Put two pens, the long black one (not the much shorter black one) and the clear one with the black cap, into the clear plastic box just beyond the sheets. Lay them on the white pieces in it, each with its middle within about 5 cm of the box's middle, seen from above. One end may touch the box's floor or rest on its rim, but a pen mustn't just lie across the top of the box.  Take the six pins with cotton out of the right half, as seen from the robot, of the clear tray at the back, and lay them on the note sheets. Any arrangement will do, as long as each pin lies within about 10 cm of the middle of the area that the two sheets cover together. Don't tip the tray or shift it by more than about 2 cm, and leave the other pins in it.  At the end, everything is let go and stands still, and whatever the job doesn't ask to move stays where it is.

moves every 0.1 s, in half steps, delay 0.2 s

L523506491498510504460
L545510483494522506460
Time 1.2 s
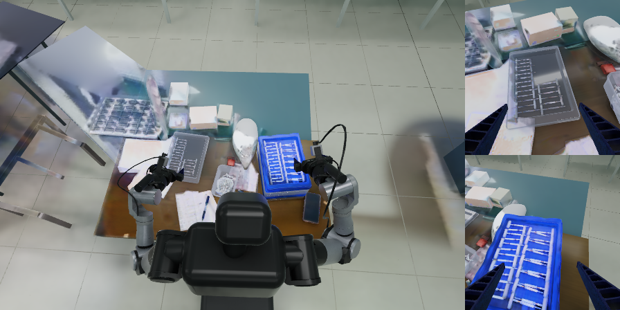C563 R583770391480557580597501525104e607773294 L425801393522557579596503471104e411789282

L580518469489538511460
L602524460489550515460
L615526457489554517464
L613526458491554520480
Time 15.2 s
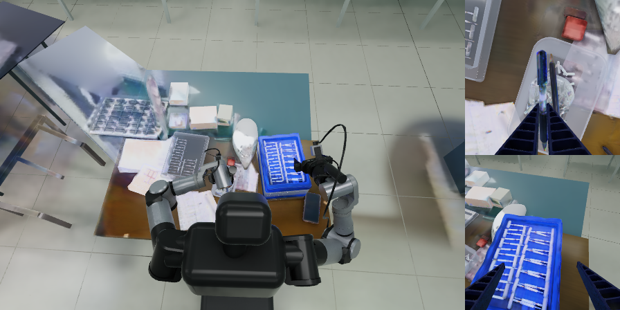C563 R583770391480557580597501525104e607773294 L484828384496594534599500512013e427762338

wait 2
L502518502500498500490
L504536502500494500490
L500552498
L498558498
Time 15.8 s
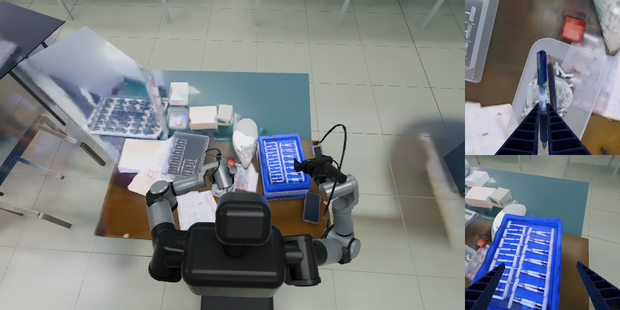C563 R583770391480557580597501525104e607773294 L485830384496594534599499514013e428763338

L496544496
L498526498
L500512500
L498506498
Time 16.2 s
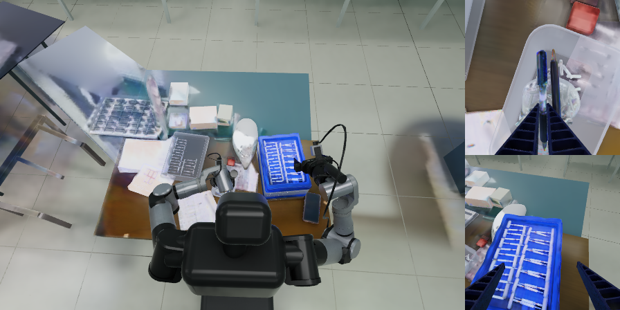C563 R583770391480557580597501525104e607773294 L485839384495594534599500515013e430767336

hold
hold
hold
L500500500500502500514
L500500500500502500507
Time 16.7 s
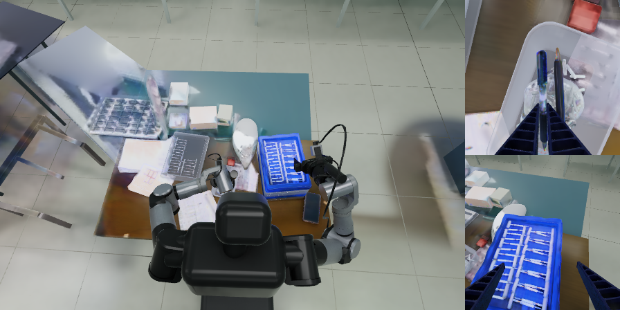C563 R583770391480557580597501525104e607773294 L485841384495594534599500515013e430767336

hold
hold
hold
hold
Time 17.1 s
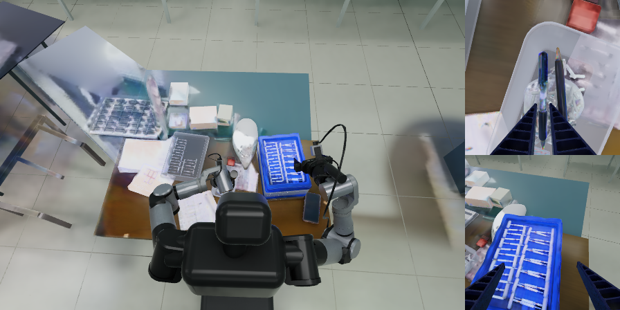C563 R583770391480557580597501525104e607773294 L485841384495594534599500514020e430767336

hold
L500472500
L500442500
L470426538504506500500
L436428570506514500500
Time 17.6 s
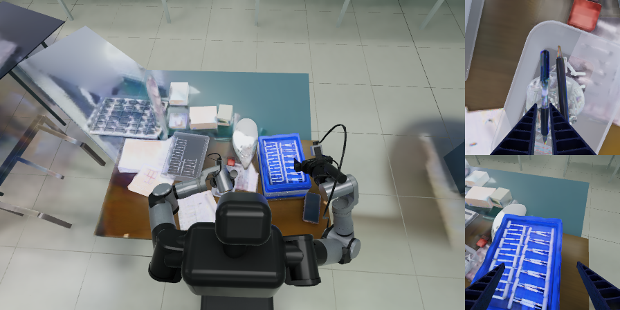C563 R583770391480557580597501525104e607773294 L485838383495594533599500514020e428766336

L411452593510516501500
L404478601510518499500
L394500598508518498500
L394506600508518500500
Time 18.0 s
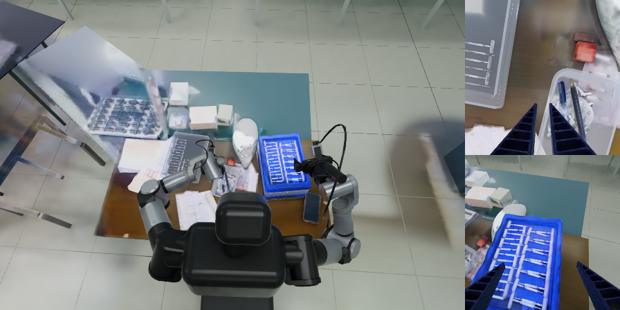C563 R583770391480557580597501525104e607773294 L474826395499593537600500503020e420758338

L401528592506516500500
L405546589506512498500
L437554552e522526499
L471552520500498500500e524530499
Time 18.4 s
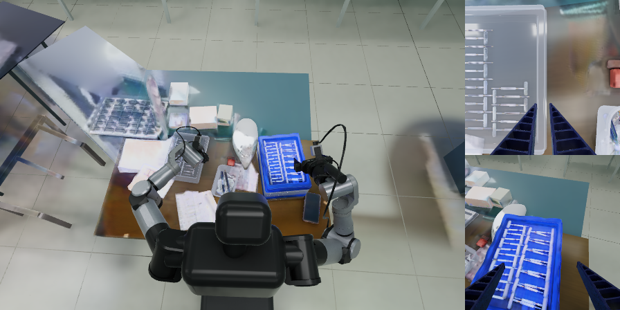C563 R583770391480557580597501525104e607773294 L451830418506590543599500484020e414755336

L500530506
L496506502
L502498502
hold
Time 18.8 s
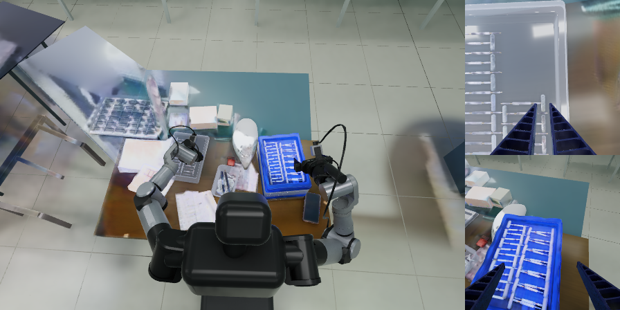C563 R583770391480557580597501525104e607773294 L445838423507590543599500484020e417759336

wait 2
L500510500
L498522500
L496532498
L496538498
L498534496
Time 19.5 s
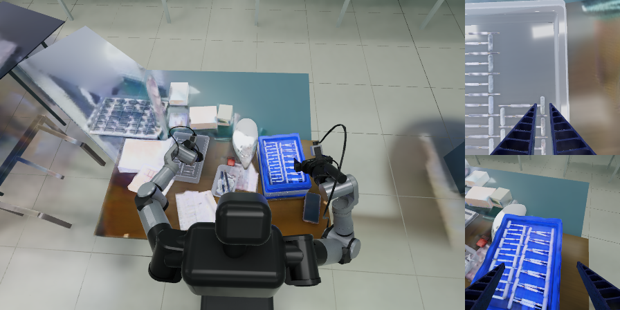C563 R583770391480557580597501525104e607773294 L445840423507590544599500484020e418760336

L498528496
L498518498
L498512498
L498506500500500500480
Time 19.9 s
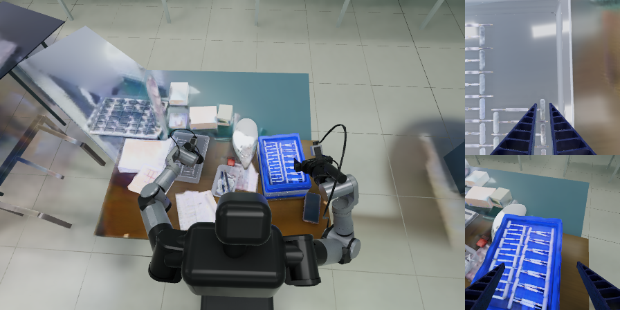C563 R583770391480557580597501525104e607773294 L445846423507590543599500484020e420762335

L500504498500500500480
L500502498500500500493
L500502498500500500495
L500502498500500500495
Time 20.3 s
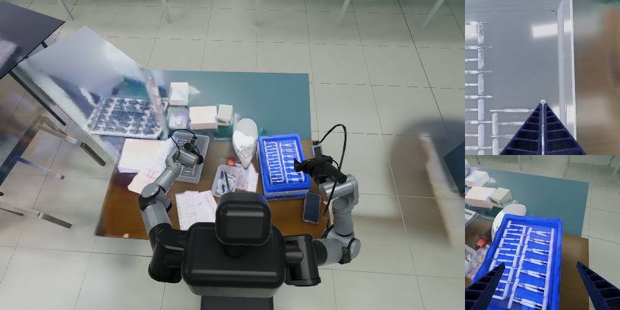C563 R583770391480557580597501525104e607773294 L445847423507590544599500484005e421762335

L498502498500500500495
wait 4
L500480500
L500460502
L518442467
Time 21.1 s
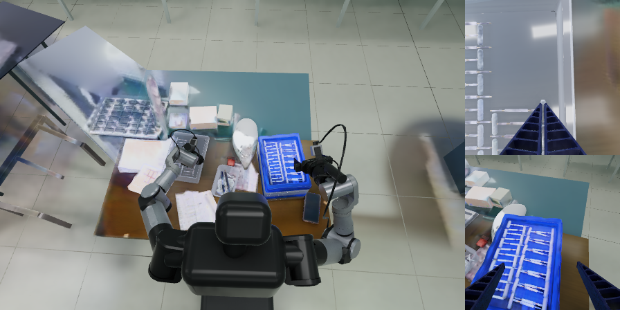C563 R583770391480557580597501525104e607773294 L445847423507590544599500484005e421763335

L534436428
L548460391
L553480377
L556492367
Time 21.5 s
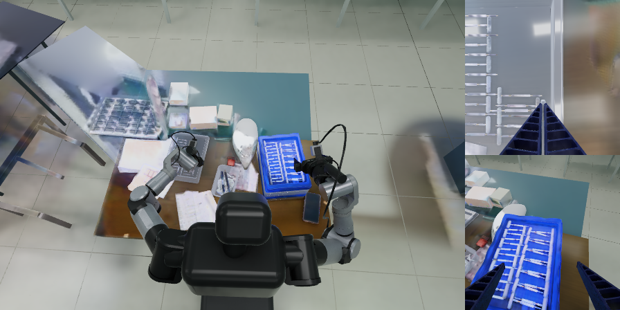C563 R583770391480557580597501525104e607773294 L447837412506590543599500486005e410760330

L556494367e471528448
L554502367e483538449
L554508369
L549526385
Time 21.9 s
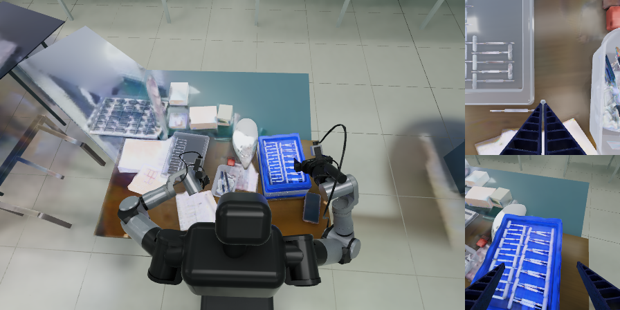C563 R583770391480557580597501525104e607773294 L455836388505590543599501485005e401762321

L542542398
L525544441
L513540477
L502520502
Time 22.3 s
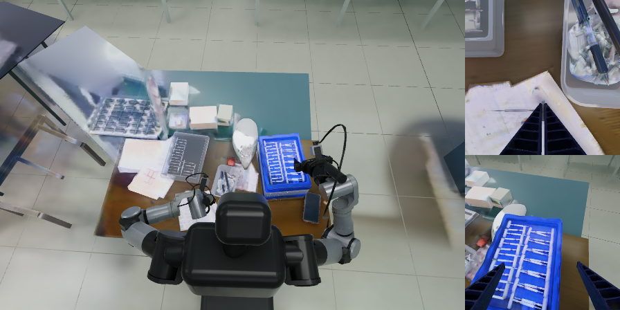C563 R583770391480557580597501525104e607773294 L464843362507590544599500484005e400771311

L502506500e504510492
L504498504e502508494
L502496504
L502496504
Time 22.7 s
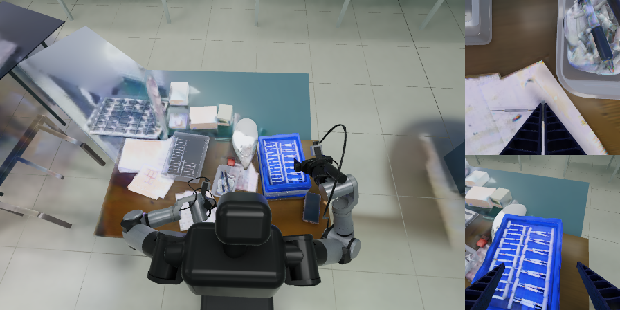C563 R583770391480557580597501525104e607773294 L465847360507590543599500484005e401774309

L502496506
L502498504
L502498504
hold
hold
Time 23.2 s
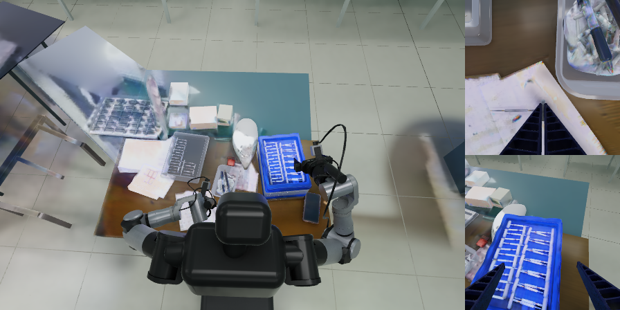C563 R583770391480557580597501525104e607773294 L465846361507590543599500484005e401774308

L500496500500500500514
L500494500500500500510
L498474506500502500507
L493454510
L467454554
L443464591
